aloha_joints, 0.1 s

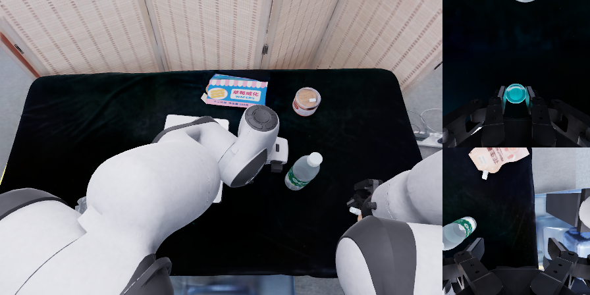R joints -1 -40 1 -154 0 113 45, 327 -254 302, -3 0 -100, -100 2 3, 85. L joints -25 32 -6 -115 6 146 12, 519 -56 42, -1 1 -100, -100 2 1, 27. Camera 240 -6 857, 39 4 -92, 8 -100 -1
[-0.432, 0.564, -0.099, -1.999, 0.105, 2.551, 0.204, 0.31, -0.017, -0.690, 0.010, -2.694, 0.003, 1.974, 0.792, 1.00]

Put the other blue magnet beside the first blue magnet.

[-0.416, 0.532, -0.113, -2.021, 0.094, 2.544, 0.213, 0.00, -0.017, -0.690, 0.010, -2.694, 0.003, 1.974, 0.792, 1.00]
